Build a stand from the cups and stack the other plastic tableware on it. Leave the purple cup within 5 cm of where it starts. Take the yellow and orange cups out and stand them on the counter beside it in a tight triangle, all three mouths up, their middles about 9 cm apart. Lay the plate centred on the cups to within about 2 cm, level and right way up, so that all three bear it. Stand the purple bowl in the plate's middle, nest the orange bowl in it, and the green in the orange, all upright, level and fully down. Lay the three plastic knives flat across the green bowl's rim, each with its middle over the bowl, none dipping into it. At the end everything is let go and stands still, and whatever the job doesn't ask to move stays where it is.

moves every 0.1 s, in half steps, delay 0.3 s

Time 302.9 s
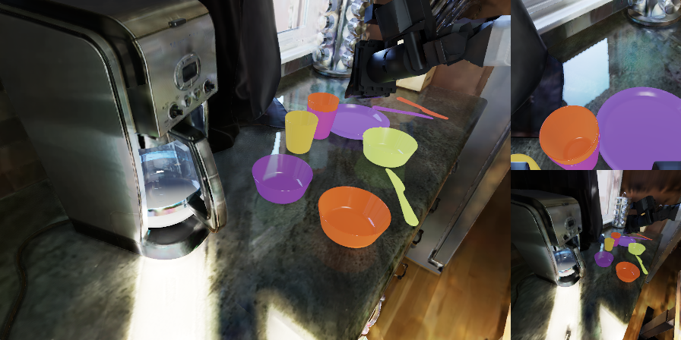C537 R555563413481546587598510516025

R498508500
R498514500
R498514500
R498514500
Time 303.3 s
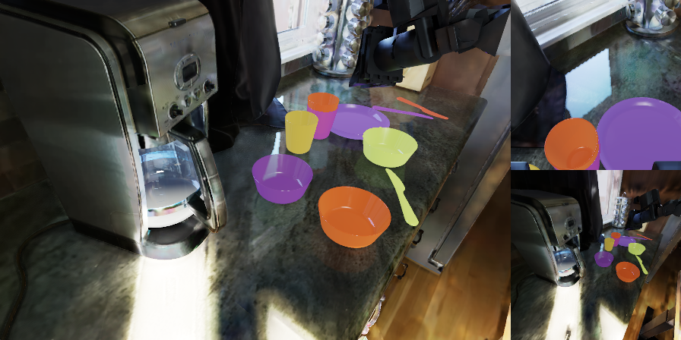C537 R555557413480543588598513516025

R498514500
R498512500
R498512500
R498512500
R498512500
R494508526500500502500
R491504552504498504500
R475520580504496504500
R458530599506494504500
R450534595506492506500
R449532585508492508500
R461526565508494508500
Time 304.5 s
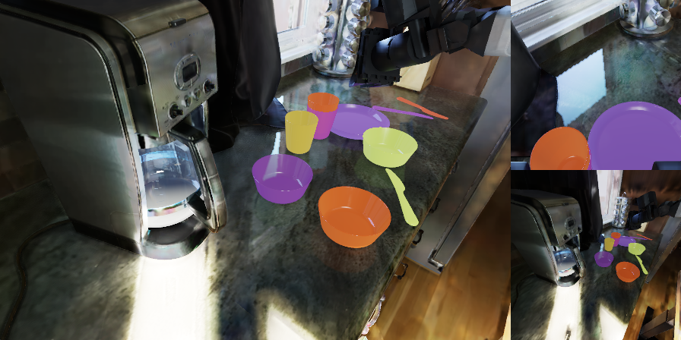C537 R557560420483544588599511513025

R469520555510496510500
R477526534506496506500
R480538520502496502500
R480530512
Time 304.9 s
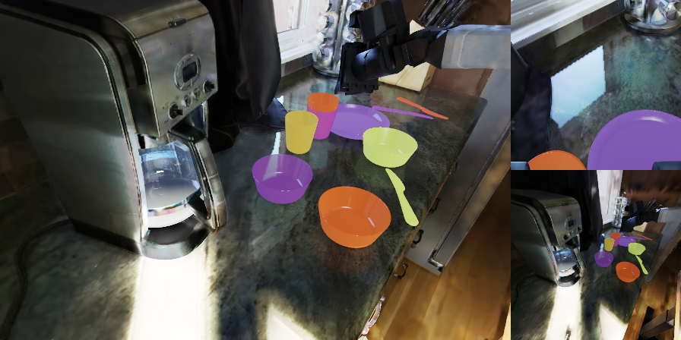C537 R553570431484545588599510513025

R482522510
R484518510
R484518508
R484518508
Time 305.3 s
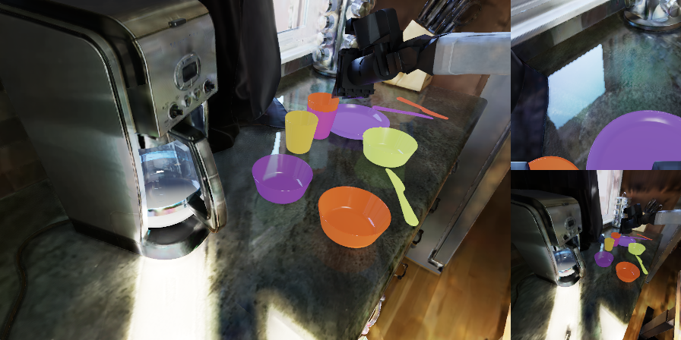C537 R553573433484545588599510513025

R484518508
R486518506
R490518502
R496512500
hold
